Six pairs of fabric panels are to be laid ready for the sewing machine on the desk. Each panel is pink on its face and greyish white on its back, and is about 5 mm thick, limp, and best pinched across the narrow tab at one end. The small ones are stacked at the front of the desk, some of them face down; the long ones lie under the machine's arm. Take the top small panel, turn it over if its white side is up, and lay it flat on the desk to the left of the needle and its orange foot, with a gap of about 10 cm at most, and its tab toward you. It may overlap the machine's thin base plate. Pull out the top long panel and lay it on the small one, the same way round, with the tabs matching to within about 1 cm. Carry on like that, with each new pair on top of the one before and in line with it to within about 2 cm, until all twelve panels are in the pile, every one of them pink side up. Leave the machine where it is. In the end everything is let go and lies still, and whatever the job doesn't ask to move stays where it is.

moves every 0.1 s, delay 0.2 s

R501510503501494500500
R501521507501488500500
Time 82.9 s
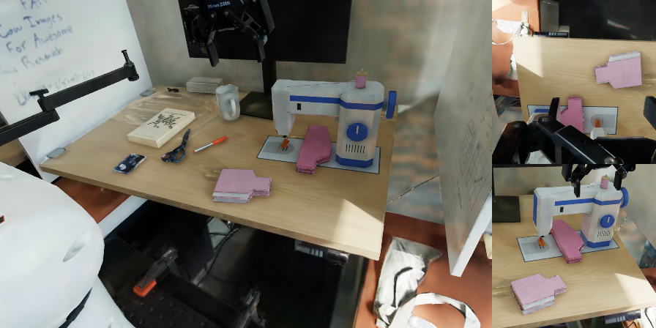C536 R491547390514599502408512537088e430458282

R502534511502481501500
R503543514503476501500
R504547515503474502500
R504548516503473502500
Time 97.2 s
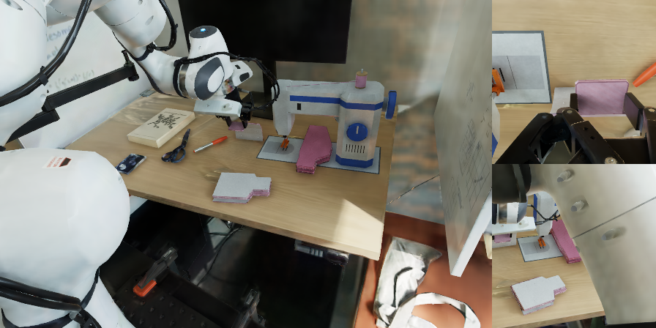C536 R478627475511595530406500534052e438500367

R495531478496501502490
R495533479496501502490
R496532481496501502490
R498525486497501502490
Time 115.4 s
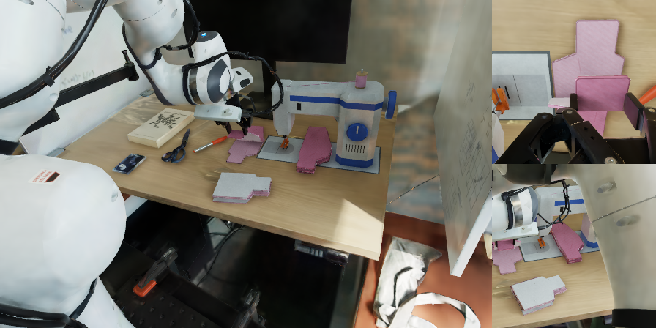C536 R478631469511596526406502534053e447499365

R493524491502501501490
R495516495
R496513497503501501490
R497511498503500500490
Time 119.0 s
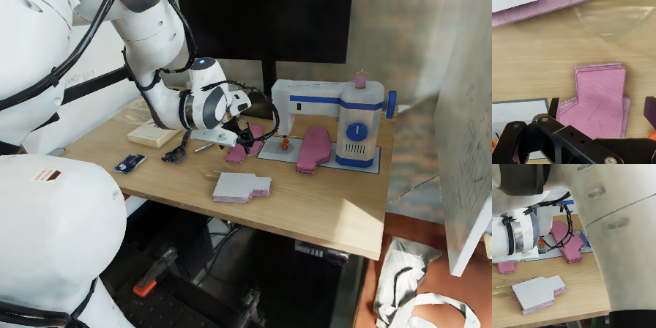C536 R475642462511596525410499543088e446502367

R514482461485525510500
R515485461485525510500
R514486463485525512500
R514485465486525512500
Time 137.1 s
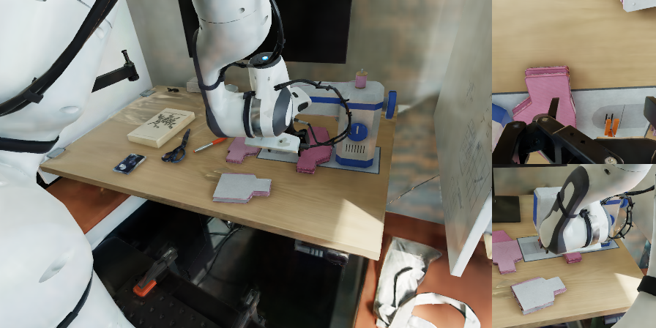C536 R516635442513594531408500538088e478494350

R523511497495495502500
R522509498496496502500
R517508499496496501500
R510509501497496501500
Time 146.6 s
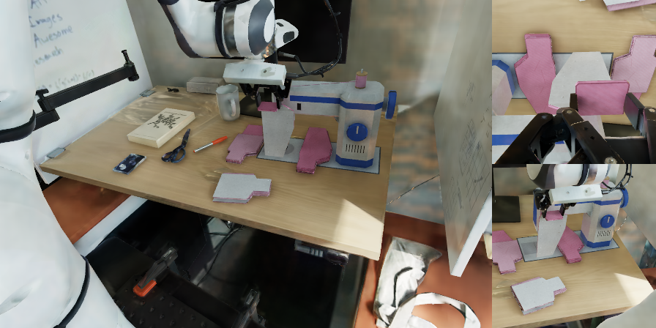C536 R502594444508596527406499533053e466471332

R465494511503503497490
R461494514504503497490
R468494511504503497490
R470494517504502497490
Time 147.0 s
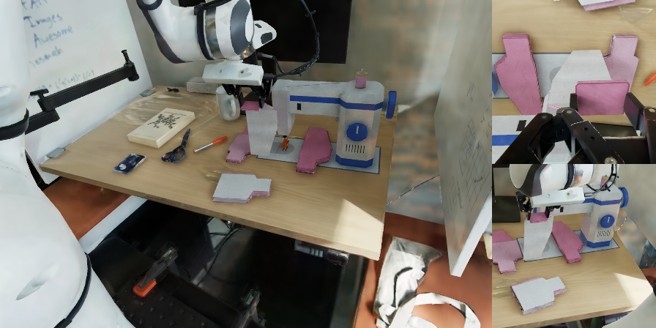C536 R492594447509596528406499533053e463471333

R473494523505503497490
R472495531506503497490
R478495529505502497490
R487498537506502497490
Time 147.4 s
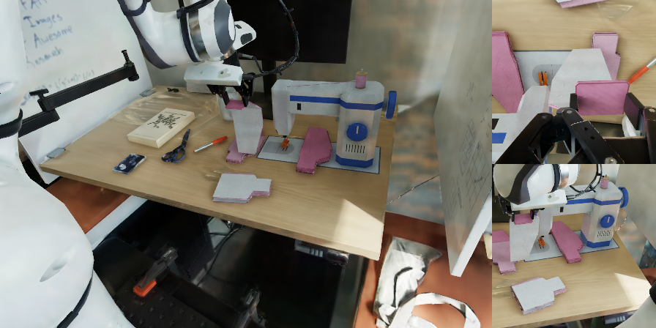C536 R480594452511595530406500534053e459471336

R497501545507502497490
R503503554508502498490
R504504547507502498490
R508505549507502498490
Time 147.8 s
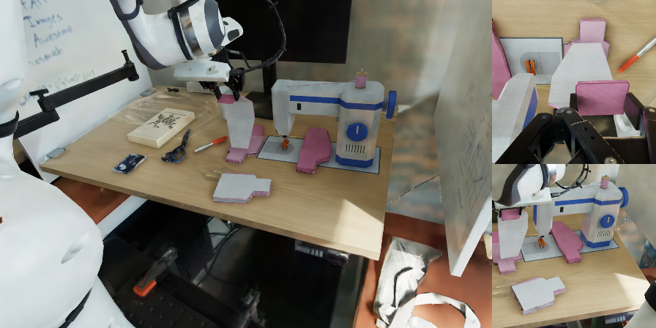C536 R477592461513593534406501534053e458474340

R512504551507502498490
R515503556508502498490
R513503548507501498490
R513504549507501498490
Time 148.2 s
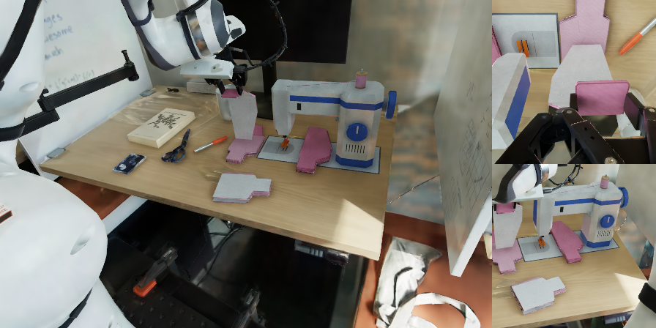C536 R480593472514592537406501534053e459479347

R514505551508501497490
R515505556508501497490
R512505549507501497490
R512506550507500497490
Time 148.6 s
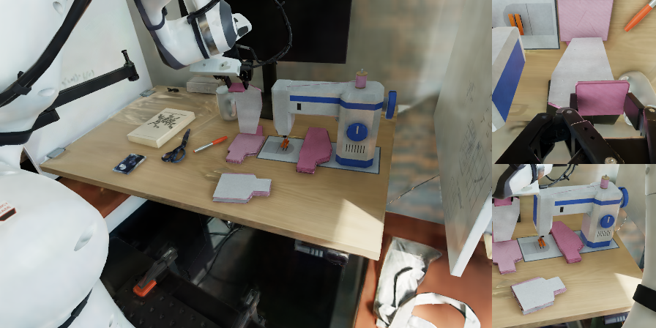C536 R484594483516590542406500535053e461486353

R514507552507500497490
R516508556507500497490
R513507545506500497490
R502512519502499498490
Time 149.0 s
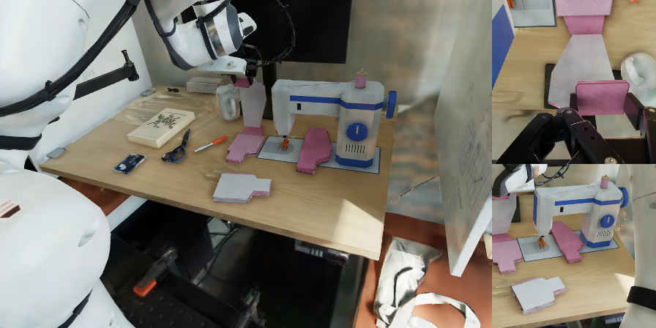C536 R488595495517587546407499536053e463494359

R493515494498499499490
R487513481496499500490
R484515471495499500490
R482517463494500501490
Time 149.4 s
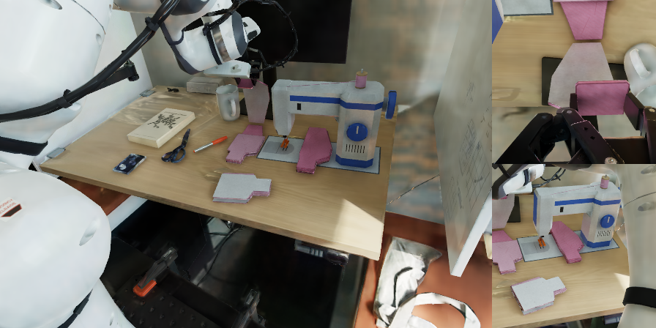C536 R488601497516587546407499536053e463499362

R482517459494500501490
R482520458494500501490
R484523459494501502490
R484524461494501502490
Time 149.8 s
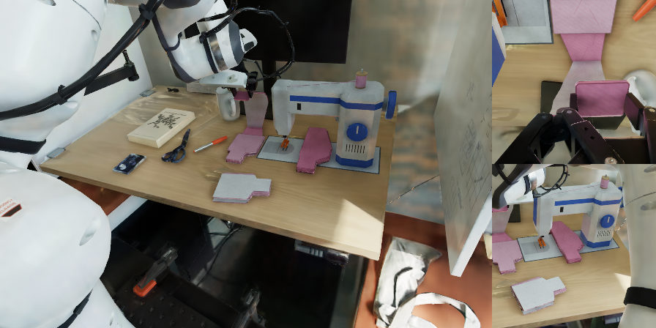C536 R484608488514591539406500534053e463497361

R485527464495502502490
R486529466496502502490
R487528468496502502490
R487531471497502502490
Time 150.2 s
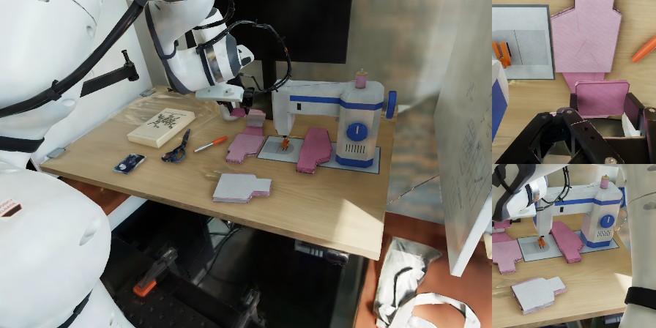C536 R481617479512594533406501534053e463496360

R487533474497502502490
R487535477498502502490
R488535482
R490532486
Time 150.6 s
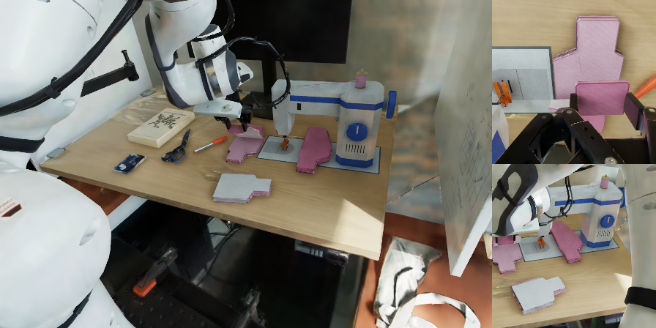C536 R478628468510596526406501534053e463497360

R491527490501502500490
R493522493
R494513498
R495510500
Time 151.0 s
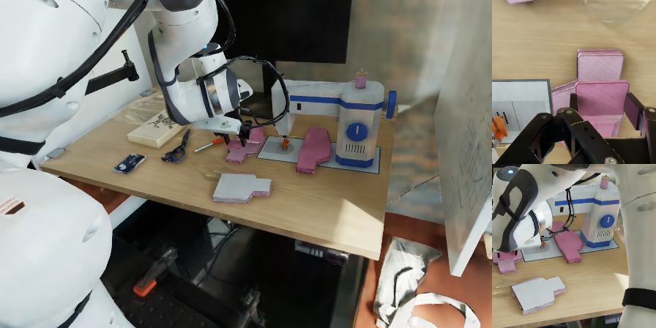C536 R476638463509597524406500534053e463500362

R496509500
R496509500
R495510500
R495510500
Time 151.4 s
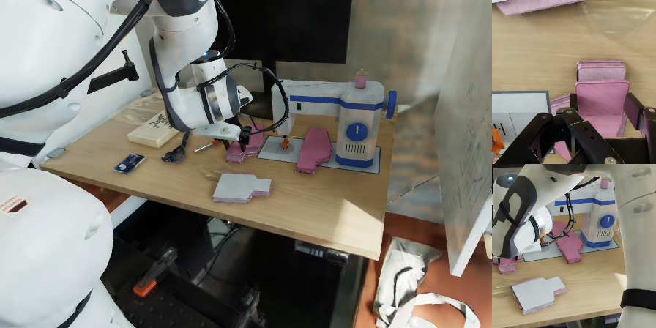C536 R475641462509597523406500534053e462502363

R495509500
R495508500
R496506501
R496503502
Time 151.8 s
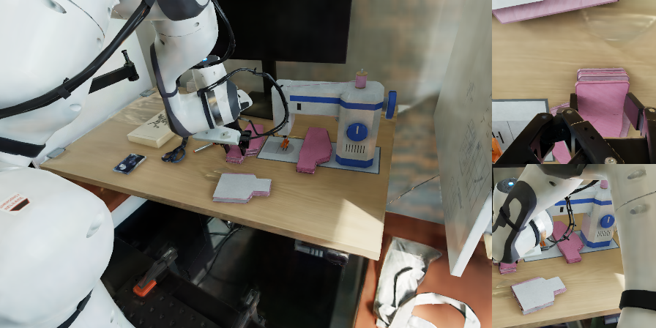C536 R475644461509597523406500534053e462503364

R496501502
R496500503
R496500503
R497500502
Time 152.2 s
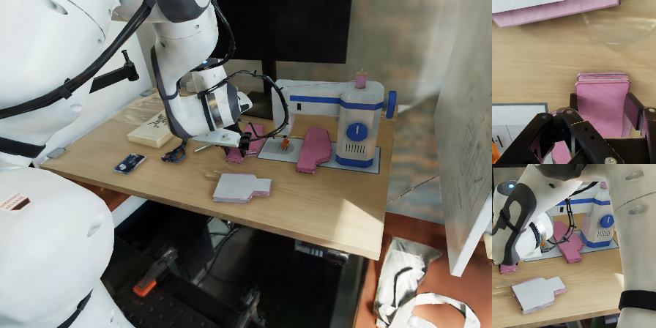C536 R475645461509597524406500534053e462503365

R498501501
hold
hold
hold
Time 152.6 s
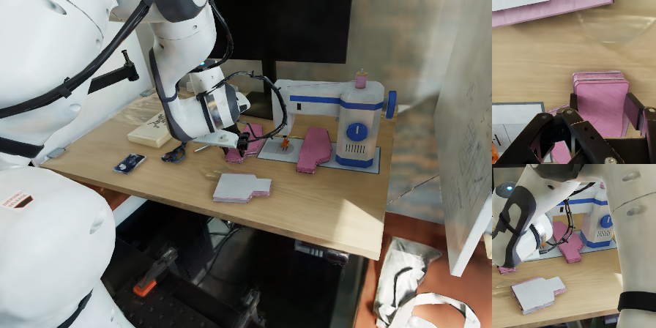C536 R474645462510596526406500535053e461504365

hold
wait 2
R500499500499500500536
R500498500499500500536
R500498500499500500535
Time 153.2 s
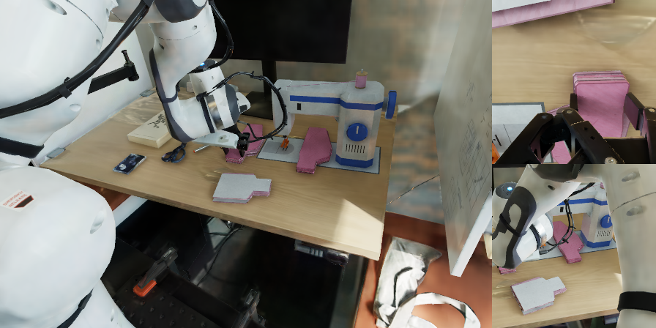C536 R474645462510596526407500535053e461504365

R500497500499500500526
R499485494499506500516
R497472488498512501506
R501468479494517502500
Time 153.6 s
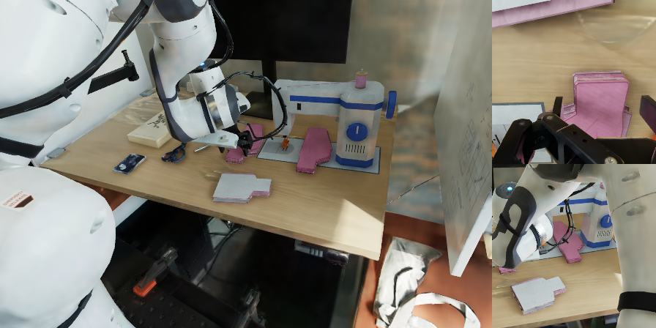C536 R474645462510596526407500537088e460502364

R504468470490521504500
R509473464486522507500
R510479461485523509500
R509483461485522512500
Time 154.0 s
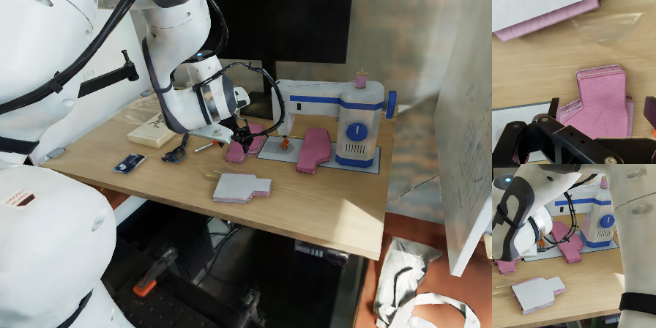C536 R476639459512597521414499551088e460498362

R509486461485522513500
R508487462486522514500
R507487465487522515500
R505486467488522516500
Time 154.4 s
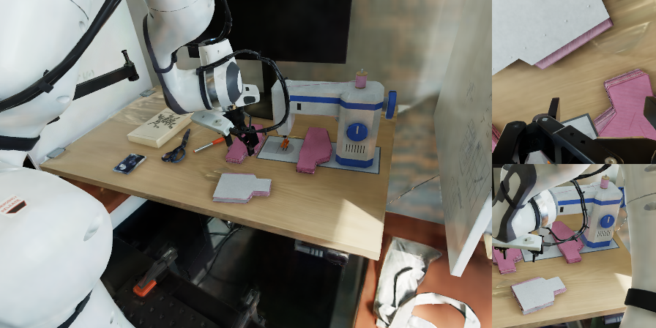C536 R482635448505600504430501571088e463493358

R504485469489522517500
R503485472490522518500
R503486474490521519500
R501488477491520520500
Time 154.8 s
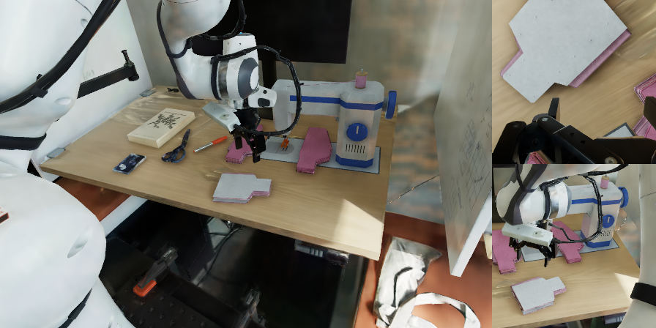C536 R487634438491599494448500585088e469492354

R500490480492519522500
R498493485493519523500
R497496489494518525500
R496500493495516526500
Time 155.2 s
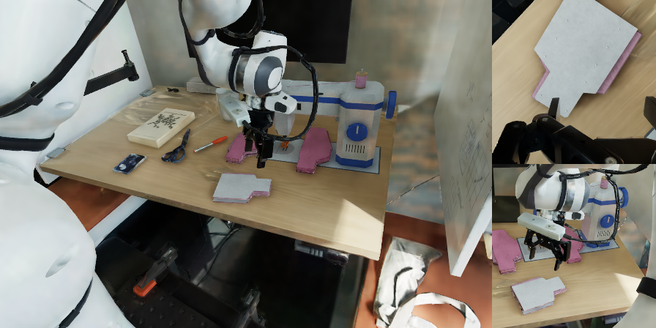C536 R491632430473596489467501595088e475493351

R495503496496515527500
R495504498498515528500
R496503500500515528500
R497502501502514528500
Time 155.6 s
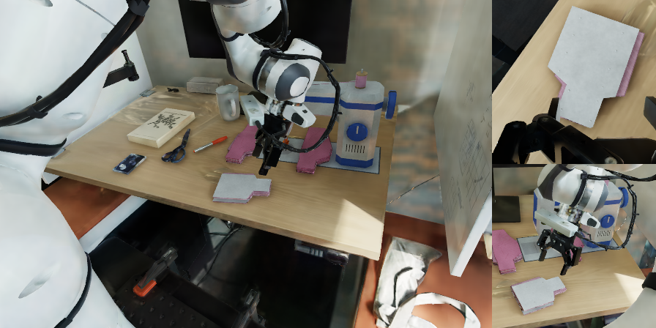C536 R493634424452587490486504599088e483497349

R498500502504514528500
R498498502505515529500
R499497503506515529500
R499498504508515528500
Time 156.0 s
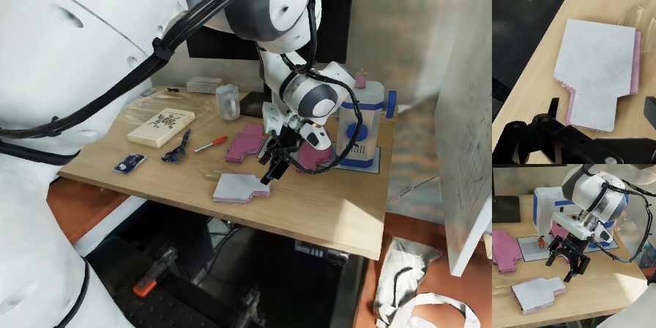C536 R494637420433574498502504600088e493506345

R500498505509514527500
R497500508508510520500
R495499512508506514500
R493497515507502510500
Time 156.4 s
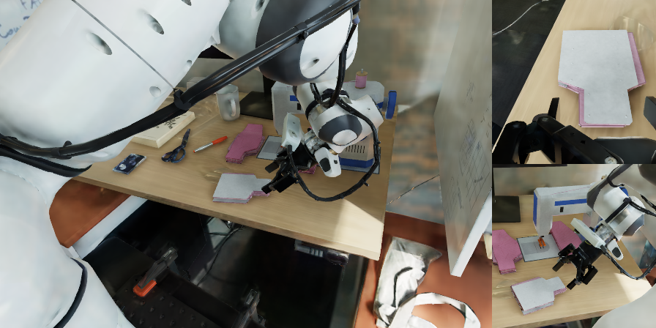C536 R496641417420559511517505598088e500514341

R491494516507501508500
R492494516506500507500
R494495514506500506500
R494496512506500506500
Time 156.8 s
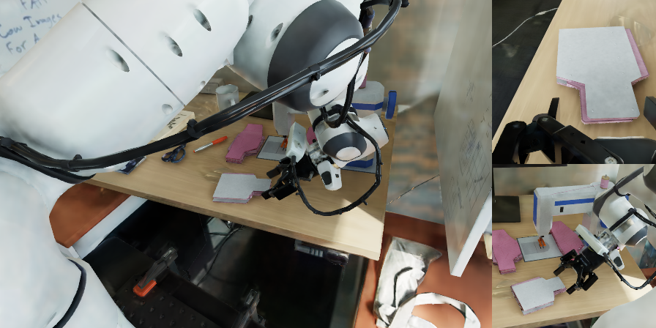C536 R495644417418555514519504598088e503519340

R495494512506500506500
R495491512506500505500
R496489512506500505500
R496487512506500505500
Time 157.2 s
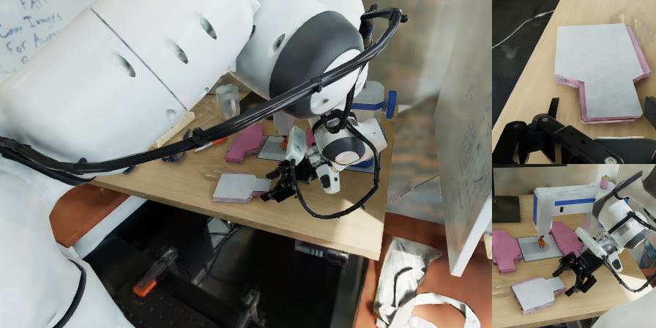C536 R494646418417554514520504598088e503521340

R496487512506500505500
R496487512506500505500
R497489509505500504500
R499493505503500503500
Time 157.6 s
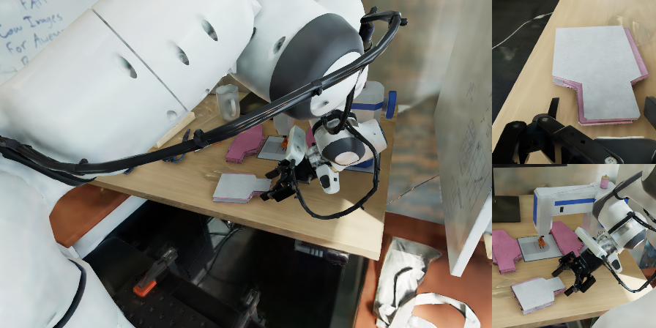C536 R494645419417553515520503598088e503521341

R500497502
hold
hold
hold
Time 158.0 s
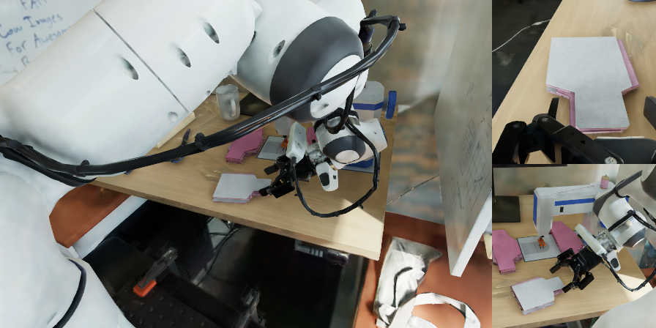C536 R493643421415550517520500598088e503522341

hold
hold
hold
hold
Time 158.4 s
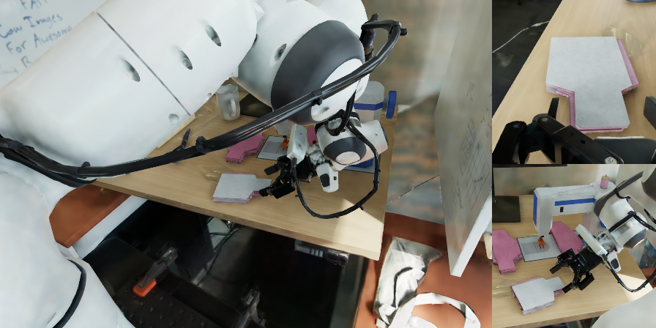C536 R493643421415549517520500598088e504523340

hold
R500500499500500500494
R500500499500500500494
R500500499500500500488
R500500499500500500492
R500500499500500500488
R500500499500500500494
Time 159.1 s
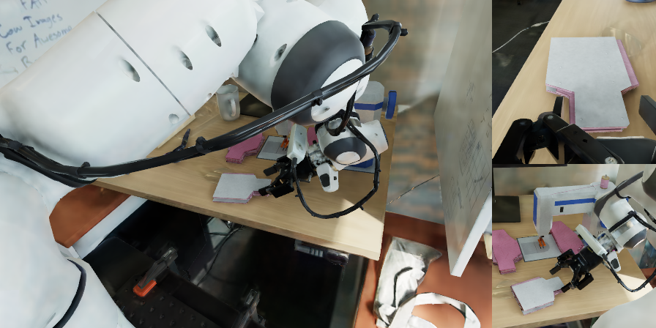C536 R493643421415549517520500598074e504523340

R500500499500500500462
R500500499500500500467
R500500500500500500470
R500500500500500500480
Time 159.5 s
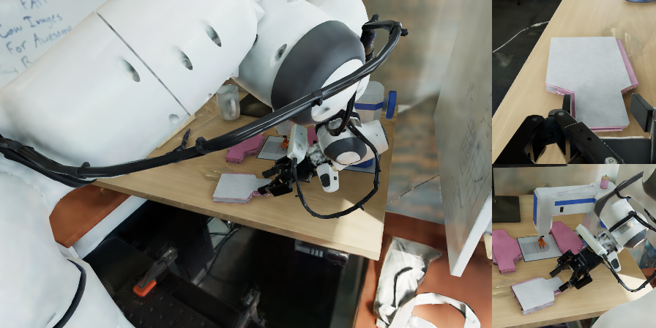C536 R494643421415549518520500598055e504523340

R500500500500500500483
R500500500500500500483
R500500500500500500483
hold
R499494500
R498487500
R494472501499500496490
R490457501498500493490
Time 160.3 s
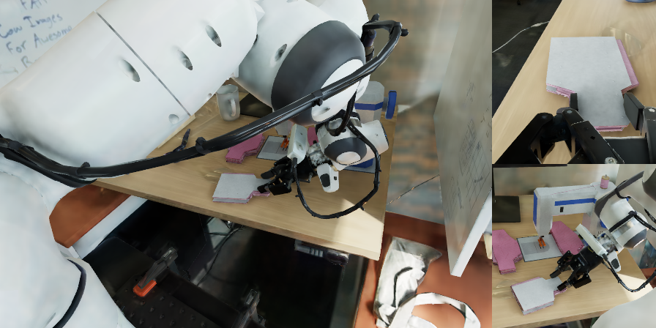C536 R494643421415549518520500598053e504522340

R482444502496500485490
R476437502494501478490
R470436500492501472490
R467436496490502470490
